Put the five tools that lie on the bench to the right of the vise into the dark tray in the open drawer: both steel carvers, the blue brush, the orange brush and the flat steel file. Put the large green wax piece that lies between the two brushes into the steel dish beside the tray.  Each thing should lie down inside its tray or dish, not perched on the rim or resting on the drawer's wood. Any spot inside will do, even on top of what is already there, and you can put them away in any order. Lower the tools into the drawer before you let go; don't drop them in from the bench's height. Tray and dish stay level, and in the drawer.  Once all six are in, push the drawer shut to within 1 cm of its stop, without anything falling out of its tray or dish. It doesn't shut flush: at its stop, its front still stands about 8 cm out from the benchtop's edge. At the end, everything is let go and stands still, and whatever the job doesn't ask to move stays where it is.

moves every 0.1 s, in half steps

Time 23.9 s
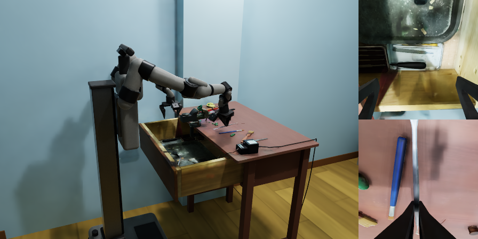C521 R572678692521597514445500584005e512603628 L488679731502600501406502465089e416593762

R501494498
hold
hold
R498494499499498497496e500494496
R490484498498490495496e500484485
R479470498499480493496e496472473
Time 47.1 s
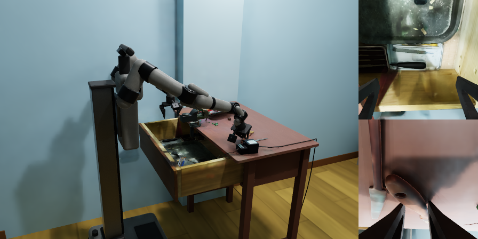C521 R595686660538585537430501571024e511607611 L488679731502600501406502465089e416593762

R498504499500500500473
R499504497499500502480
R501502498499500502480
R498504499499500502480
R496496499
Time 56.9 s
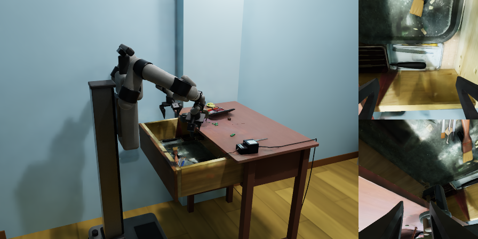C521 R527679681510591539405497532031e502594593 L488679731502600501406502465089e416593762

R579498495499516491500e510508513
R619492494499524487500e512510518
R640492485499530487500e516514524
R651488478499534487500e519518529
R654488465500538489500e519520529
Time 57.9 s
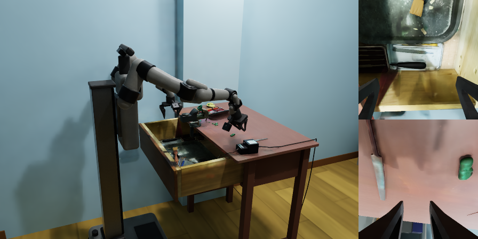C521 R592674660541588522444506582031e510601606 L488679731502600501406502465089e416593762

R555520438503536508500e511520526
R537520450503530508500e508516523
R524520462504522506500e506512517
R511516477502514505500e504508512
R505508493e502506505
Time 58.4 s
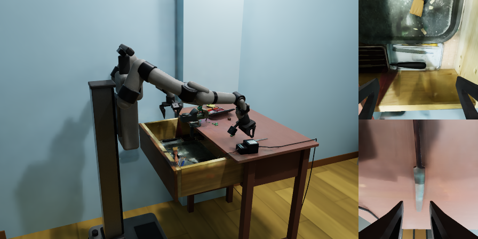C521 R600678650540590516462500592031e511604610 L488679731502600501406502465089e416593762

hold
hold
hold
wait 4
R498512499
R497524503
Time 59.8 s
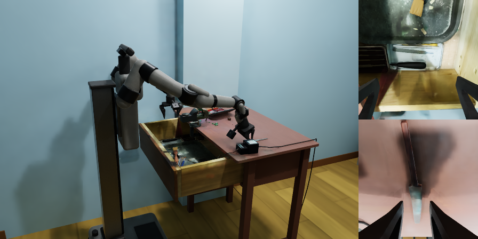C521 R599684650539591515462501593031e511607611 L488679731502600501406502465089e416593762

R504512501
R502508505
R502506505
R503506503
R503506503
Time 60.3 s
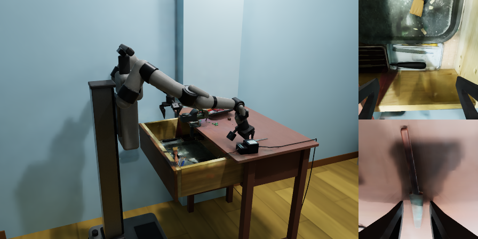C521 R599686650540591515462501593031e511608611 L488679731502600501406502465089e416593762

R501508503
R500508504501500498469
R499508504501498498469
R500506500501500498483
R500506496500500500488
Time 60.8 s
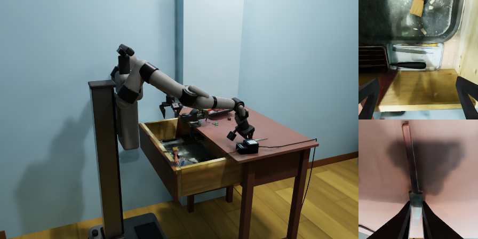C521 R599686651541590516462500592013e511608611 L488679731502600501406502465089e416593762

R500508496500500500488
R499506497500500500488
R499496497
R498486499
R500476496
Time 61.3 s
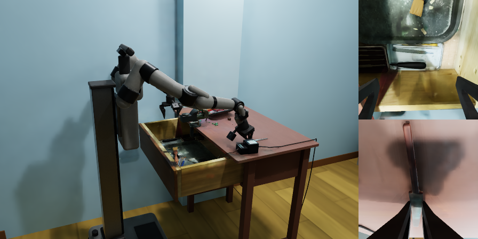C521 R599686651541590517462500592013e511608611 L488679731502600501406502465089e416593762

R501464496
R503456497
R507452499
R508464497
R505478498
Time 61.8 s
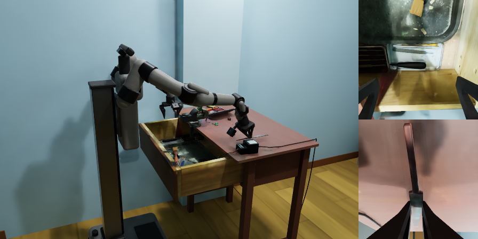C521 R599680651540590516462500592013e511605609 L488679731502600501406502465089e416593762

R503486499
R503488499
R504488500
R504488500
R504486501
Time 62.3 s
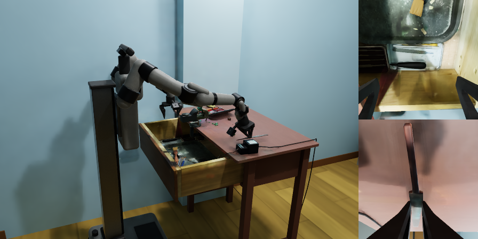C521 R599679651540590516462501592013e511605609 L488679731502600501406502465089e416593762

R504490501
R503494499
hold
hold
R500496500e499498497
R497488501497492497490e497492490
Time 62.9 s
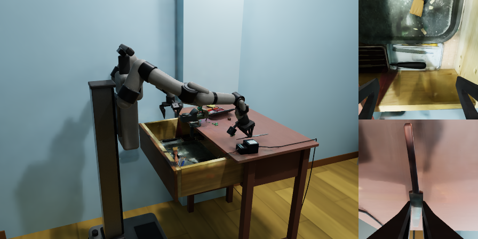C521 R599679650540590516462501592013e511604609 L488679731502600501406502465089e416593762

R491476505495484491490e493482480
R484468509494476489490e488474470
R473464509494472489490e485468462
R456468508492468488490e479462455
R435478506490464492490e473458448
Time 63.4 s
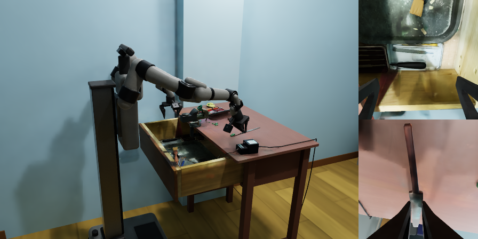C521 R591673653543588518443511581013e508598601 L488679731502600501406502465089e416593762

R411490501493462497490e468456446
R390500495495462502490e460454443
R369508489497464507490e454454443
R352510488499468513490e449454445
R338510489504470517490e443456447
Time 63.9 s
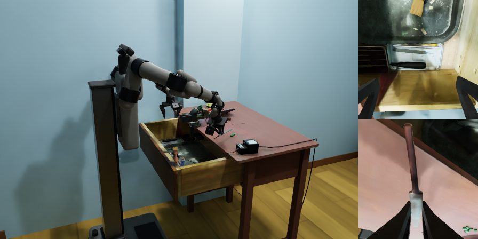C521 R554676652528592527417509555013e496586587 L488679731502600501406502465089e416593762

R335506492507474520490e442462451
R336500495509478521490e442466455
R344492502513482520490e445470461
R361486507514486519490e449476467
R389482509513490516490e457482474
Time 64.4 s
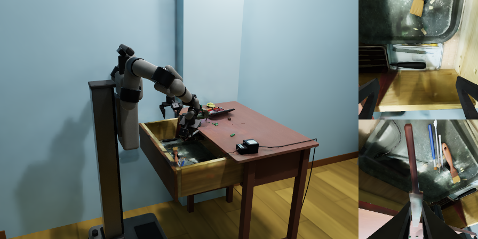C521 R513677652504593537409488539013e483579577 L488679731502600501406502465089e416593762

R418482512513492511490e466488482
R453486509509496506490e480492490
R481494503e491496496
R496496505
R500498506
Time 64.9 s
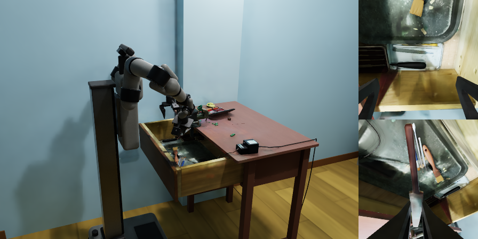C521 R505675653500591540408484537013e479577575 L488679731502600501406502465089e416593762

R498498506
R498498506
R498498506
R499498504
hold
R506510502e509506504
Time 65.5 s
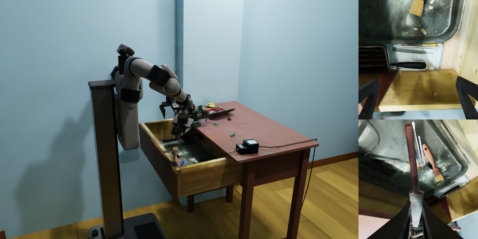C521 R505675653500591541408483536013e479577575 L488679731502600501406502465089e416593762

R526544504497500497490e535524514
R550590509493500491490e565554530
R562628523493500486490e584584544
R551654540496500488490e585610556
R534666555498502488490e574630562
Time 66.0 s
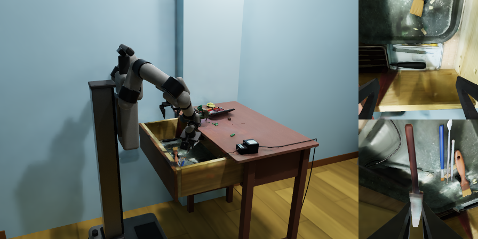C521 R518697657509592538408494538013e494591583 L488679731502600501406502465089e416593762

R515662566502502490490e557638563
R495642573506502491490e534630561
R484612562504504495490e517606550
R483570543503504497490e504568532
R494528521e501528513
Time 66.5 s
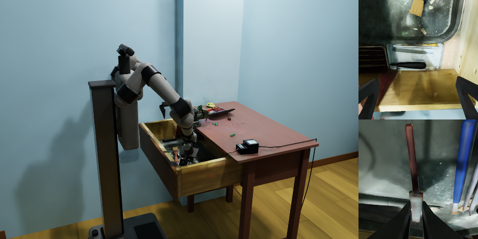C521 R518729671516590540409499540013e502619595 L488679731502600501406502465089e416593762

R504504506
R510500497
R509500499
R509500499
R509500499
R505500498
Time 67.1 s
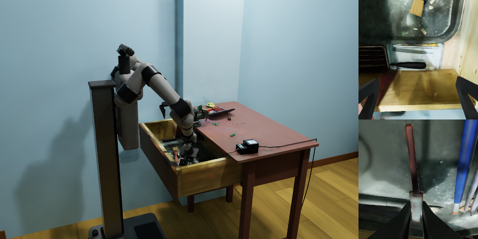C521 R519729671517590540409499541013e502620596 L488679731502600501406502465089e416593762

hold
hold
R500500500500500500514
R500500500500500500514
R502500501500500500512
hold
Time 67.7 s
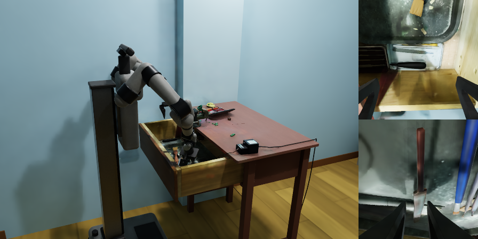C521 R519729671518590540409500541025e502619596 L488679731502600501406502465089e416593762

hold
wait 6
R504490495e503490499
R519462490497500501500e504464495
R537422483496498500500e504430489
R544388477e500402483
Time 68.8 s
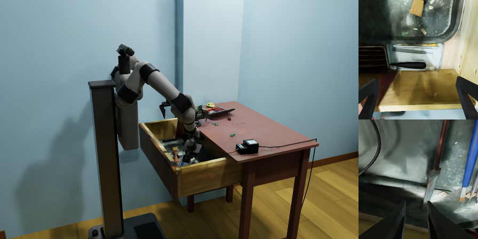C521 R524719669518591538409501540025e502610594 L488679731502600501406502465089e416593762

R545364473496500500500e489384478
R534356468495500502500e477380478
R521356474499500504500e466386478
R507372477e459402477
R498400484499502502500e462426483
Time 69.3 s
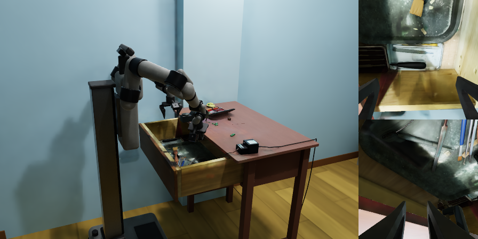C521 R531688664516591537409500541025e497585590 L488679731502600501406502465089e416593762

R491438490e474456490
R491476494e489482496
R490500494
R490504494
R493502497
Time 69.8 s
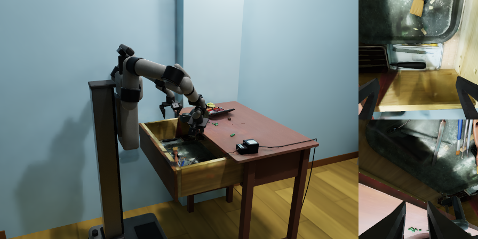C521 R531680663517591537409500541025e494580589 L488679731502600501406502465089e416593762

R493504497
R493504497
R493502497
R494502498
hold
hold
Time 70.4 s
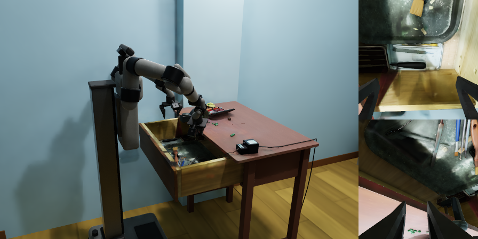C521 R530680663516592536409500541025e494580588 L488679731502600501406502465089e416593762

hold
R507500503e505502504
R535498505497500497500e512508513
R567498510492500493500e525514525
R598492520490500487500e536522540
R612490527490500487500e543530549
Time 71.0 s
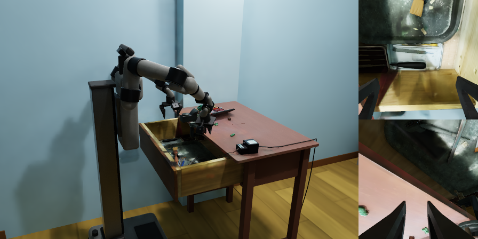C521 R542679664520593532409505542025e497582593 L488679731502600501406502465089e416593762

R619488532489504489500e545538559
R617488536490510494500e545542565
R604490537494514500500e541546570
R587496535497518503500e535546570
R567506527497522507500e529546568
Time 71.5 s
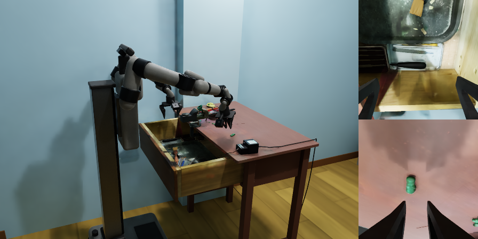C521 R574674671528594521417512554025e508592609 L488679731502600501406502465089e416593762

R545514522499522514500e522544565
R525522519502522518500e518540559
R509526514502520518500e511534548
R498526510500514515500e507526537
R495518507500508511500e504516523
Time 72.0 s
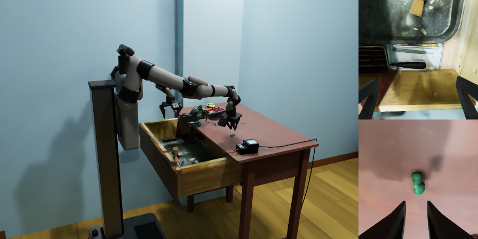C521 R579677673518597518426501568025e512600621 L488679731502600501406502465089e416593762

R498510506e502508512
R500504504
hold
hold
hold
R500506500501500498512 L499490508
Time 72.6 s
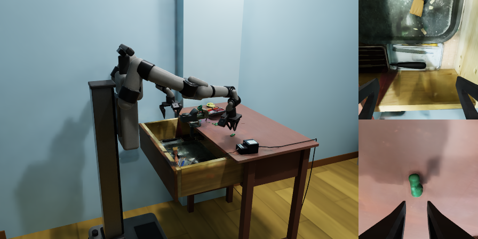C521 R578678673517597517427500568027e512601622 L488679731502600501406502465089e416592762

R500510500501500498512 L498482516
R501514498500500500507 L496476520
R504514495 L494474519
R505514498 L493476517e487460489
R503510503 L497482512e494462487
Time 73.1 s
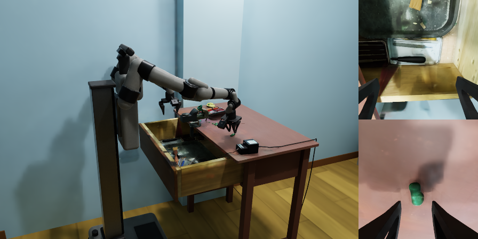C521 R578681673516597517427500568036e512603622 L486674735501600500406501465089e412586761

R503506503 L503480519503498499500
R503506503 L506474517
R503508503 L497476518
R503510503 L495476524499498502500
R503508503 L494476521
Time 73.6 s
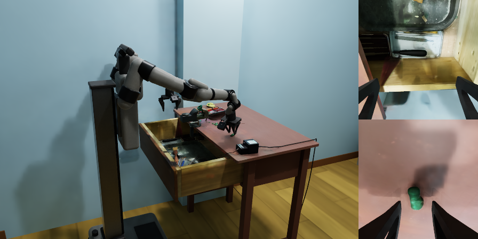C521 R578683673516597517427500568036e512603623 L486669739501600501406502465089e409581759

R503506503e499492508 L496482516e490474487
R503504503e499492508 L497482514e491472486
R503502503 L500478517
R506498507 L505472519
R506500507 L498474521500498500500
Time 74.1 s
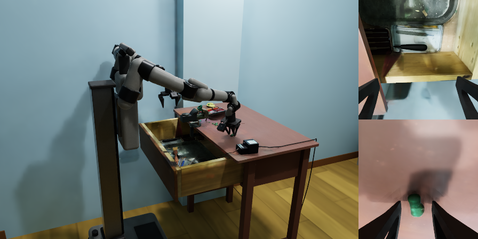C521 R578685672516597517427500568036e512603624 L485664743501600501406501465089e406577756

R504502506 L495476524
R504500506 L497482514
R505500504 L496484516
R505502504 L496480516497498501500
R505504504 L497474523
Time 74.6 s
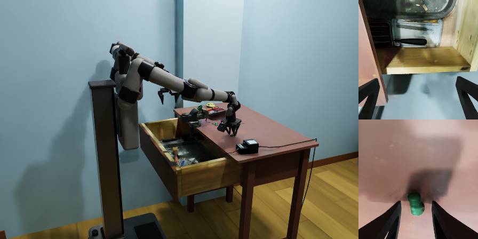C521 R578685673516597517427500568036e512603624 L485660746501600500407501464089e403575755

R501504503 L496474522e486480486
R502504501 L494476521e489482485
L499480514
R502502501 L502480512
R501504503 L496478516499498502500
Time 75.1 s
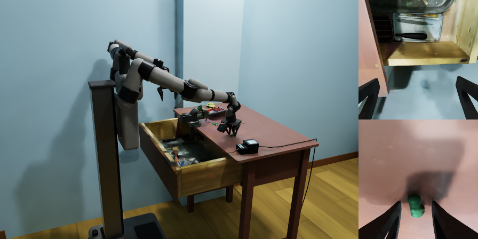C521 R578686673516597517427500568036e512604624 L484655751500600500407501464089e400572752

R502504501 L496474520
L497476518
R500504500 L496482516
R500504500 L497484514
R500504500e498492506 L498488510
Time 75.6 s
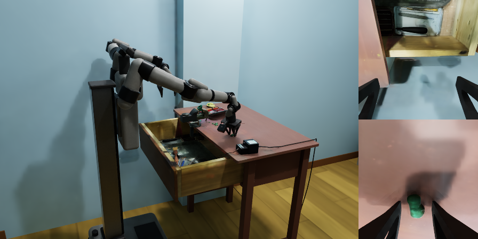C521 R578686673517597518427500568036e512604624 L483650755500600501407500463089e398570751

R500504500501500498463e498494506 L499492504
R500502500498500499463 L498496499
R499504497498500499478
R498504499500500500485
R500504496500500500485
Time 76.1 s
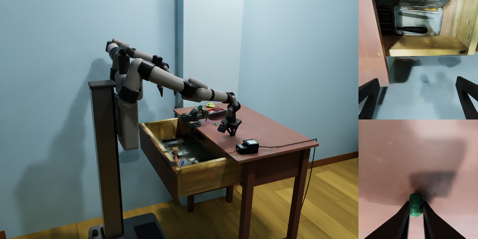C521 R579686673518597518427501568015e512603625 L483650755500600501407500463089e398570751

R499502497499500502485
R498496499
R498490499
R498486499
R501482498
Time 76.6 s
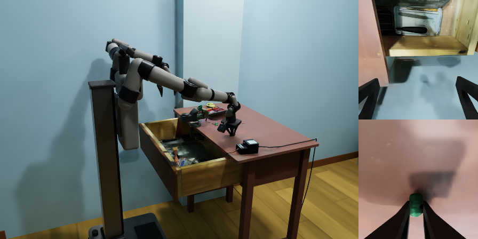C521 R578686673517597518427500568015e512603625 L483650755500600500407500463089e397570751

R501480498
R505478498
R505478498
R503480497
R503480497
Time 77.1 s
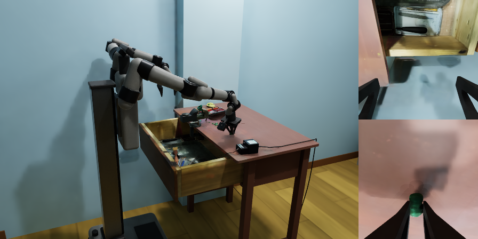C521 R578684674516597518427499568015e511602625 L483650755500600500407500463089e397570751

R506480496
R505482498
R503482497
R503480499
R506480496
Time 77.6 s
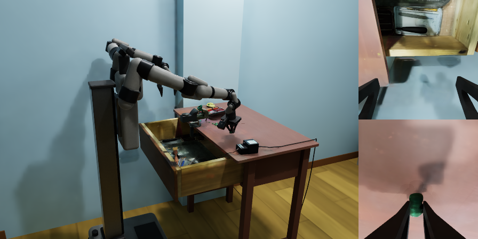C521 R578681674516597518427499568015e511600624 L483650755500600500407500463089e397570751

R506480496
R504480495e501496487
R503482497
R506486496
R505494493
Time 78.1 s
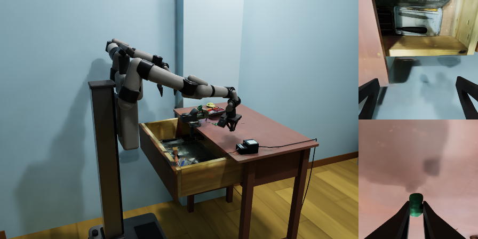C521 R578679674516597519427499568015e512600623 L483650755500600500407500463089e397570751

R504494495
R504494495
R503494497
R503494497
R501496496
R503498497
hold
R499498504
